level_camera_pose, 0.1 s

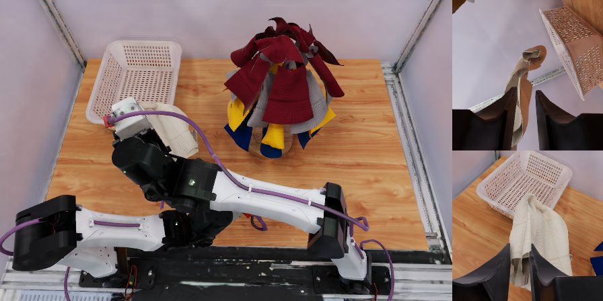R -200 622 404, -42 19 89, 88 -15 44, 19. L -88 775 397, 10 19 98, -45 88 -13, 21. Camera 962, -2 87 50, 100 2 0
R450655351458519589588485544019 L478694349510519598455588487021

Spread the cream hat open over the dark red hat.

R450655351458519589588485544000 L478693350510519598455588487022
